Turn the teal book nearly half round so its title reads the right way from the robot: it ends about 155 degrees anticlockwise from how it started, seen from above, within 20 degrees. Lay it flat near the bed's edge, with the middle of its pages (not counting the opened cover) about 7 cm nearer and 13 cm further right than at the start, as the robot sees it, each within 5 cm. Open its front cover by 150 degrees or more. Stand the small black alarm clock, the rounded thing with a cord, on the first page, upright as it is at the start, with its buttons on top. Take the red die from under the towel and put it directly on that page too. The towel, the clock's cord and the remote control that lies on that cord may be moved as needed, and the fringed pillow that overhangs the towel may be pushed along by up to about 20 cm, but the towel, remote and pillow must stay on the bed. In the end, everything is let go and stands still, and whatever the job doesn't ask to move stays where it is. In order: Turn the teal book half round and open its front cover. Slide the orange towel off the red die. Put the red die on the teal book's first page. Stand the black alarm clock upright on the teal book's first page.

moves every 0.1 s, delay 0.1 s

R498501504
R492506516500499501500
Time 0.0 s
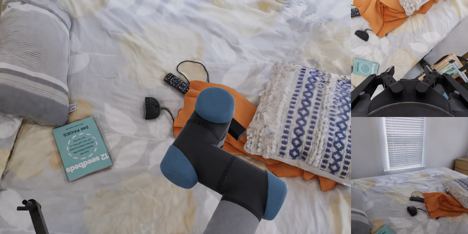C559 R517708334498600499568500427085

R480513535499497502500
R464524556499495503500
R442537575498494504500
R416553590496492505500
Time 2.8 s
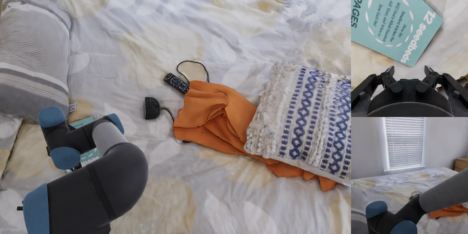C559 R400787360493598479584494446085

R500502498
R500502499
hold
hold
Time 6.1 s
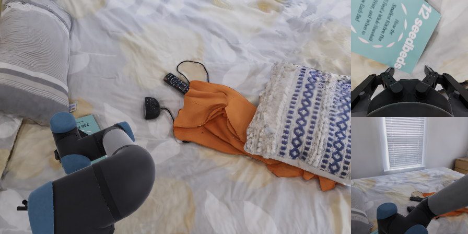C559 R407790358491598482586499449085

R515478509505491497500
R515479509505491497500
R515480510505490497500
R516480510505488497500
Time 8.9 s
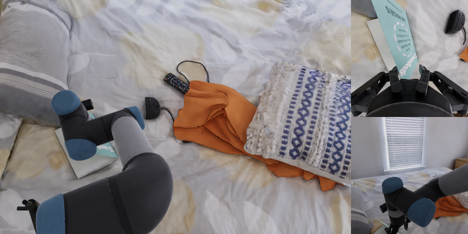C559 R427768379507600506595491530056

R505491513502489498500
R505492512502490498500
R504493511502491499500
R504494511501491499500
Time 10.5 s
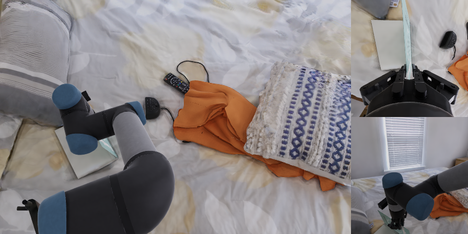C559 R429764385509599511586487549017

R500500500500500500484
R500500500500500500494
hold
hold
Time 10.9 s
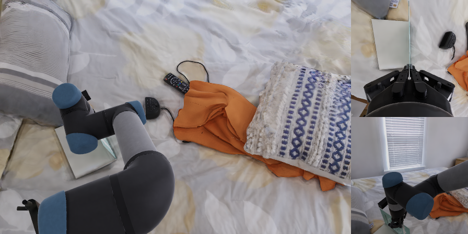C559 R429764386509599511586487549003

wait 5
R501495500
R502489501
R502489501
R502490501
R502492501
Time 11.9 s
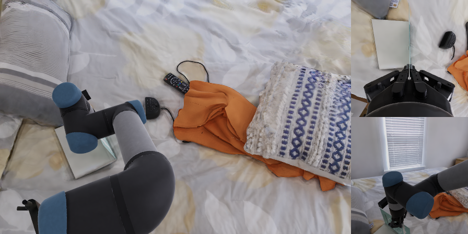C559 R430763386509599510586487549003

R501494501
R501495501
R501495502
R501495502
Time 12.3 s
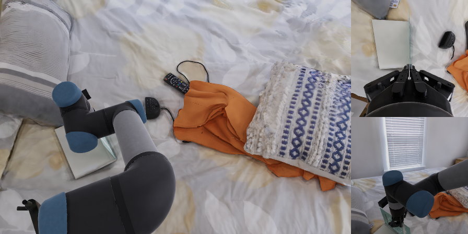C559 R430762386509599510586487549003

R501496502
R501497501
hold
hold
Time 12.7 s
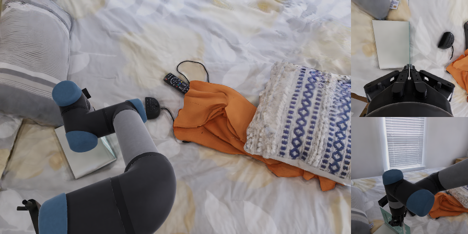C559 R430761386509599511586487549003

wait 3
R505498500500497500497
R510495500500494500497
R515494500500486500497
R519494500499480500497
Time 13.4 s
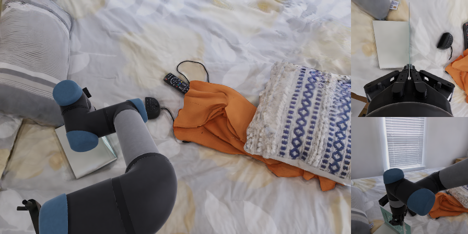C559 R431760386509599511585487551003

R521496501499474500497
R522497501499470501497
R521498502499467501497
R520499502499466501497
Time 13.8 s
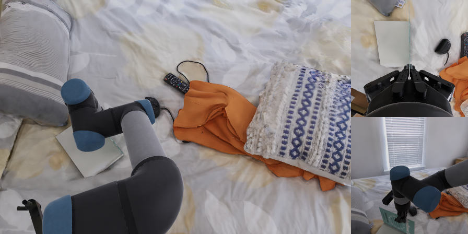C559 R436758387506599513573487567003

R519499502499465501497
R518499503499465500497
R516499503499465500497
R514500503499465500497
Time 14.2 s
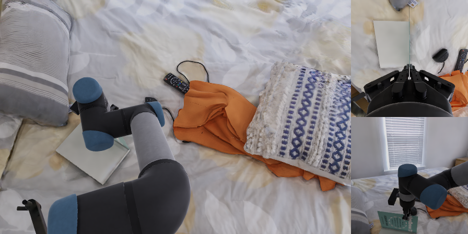C559 R441757388502599513552488585003

R512500504499465500497
R510500504499465500497
R508499504498465500497
R506499504498465500497
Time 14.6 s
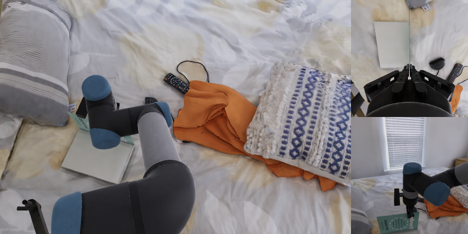C559 R444757390498599513525488596003

R504499503498465500497
R502498504499465500497
R499498504499465501497
R497499504499465500497
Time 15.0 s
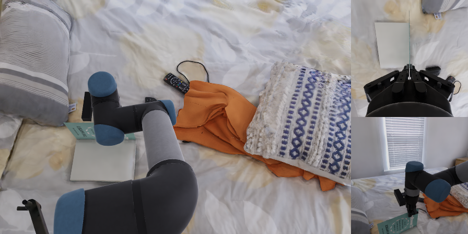C559 R445757391496599511500489599003

R494499503499465500497
R492500502498465500497
R490501501498465500497
R488502499498465500497
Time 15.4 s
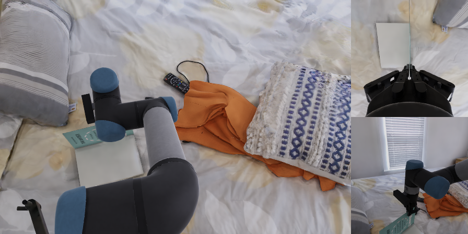C559 R444755392492599509468489594003

R485503498498465500497
R483503497498465500497
R480504495498465499497
R479504494498465499497
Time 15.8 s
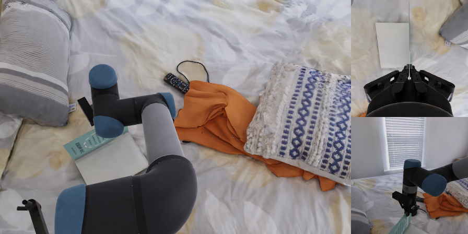C559 R441755392491599505442490581003

R477504493499466499497
R476504492499467499497
R476503491499469500497
R476503490499471500497
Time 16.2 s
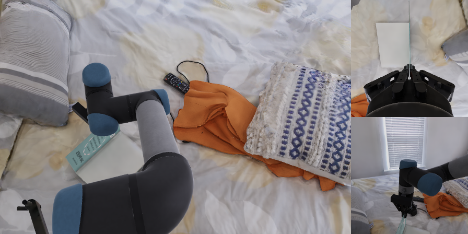C559 R437755391491600503424491564003

R476503489499472500497
R476504489499474499497
R476504488499475499497
R476505488499476499497
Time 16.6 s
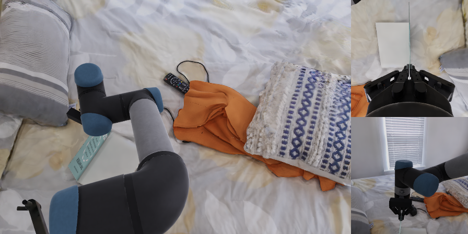C559 R431755389491600500409491542003

R477506487499477499497
R477506487499478499497
R478506486499479499497
R478506486499479499497
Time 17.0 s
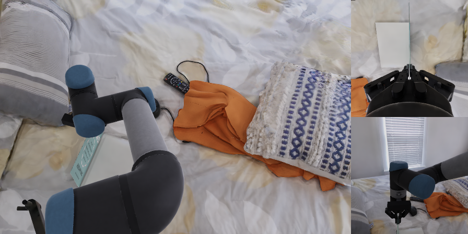C559 R425755386491600498403492523003

R478506486499480499497
R478506486499480499497
R483506489499485499497
R488505492499490500497
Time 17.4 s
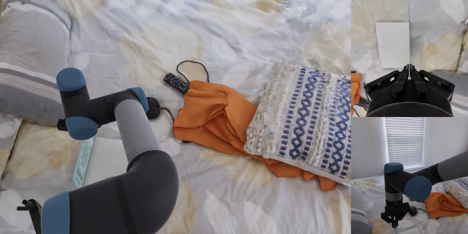C559 R420756383492600497401493507003

R487505494499494501537
R484505496499497501537
R480506497499498502537
R477506497499499503537
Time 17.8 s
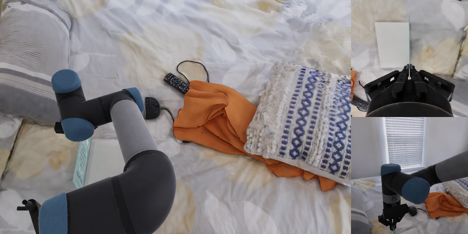C559 R417756381492600496400492501009

R475506497499500503525
R474506497499500503512
R473506497499500503500
R474506497499500503500
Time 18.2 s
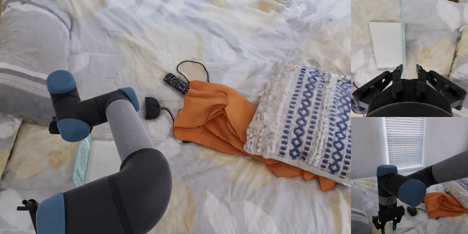C559 R412757381490599496400490500040

R474507496499500504500
R474508496500500504500
R474509496500500504500
R474509495500500505500
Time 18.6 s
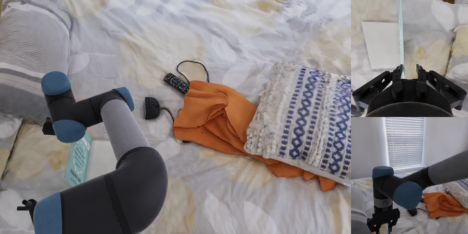C559 R406757380487599496401487501040

R474509495499500505500
R475509495499500505500
R475511495499500505500
R476512495499500505500
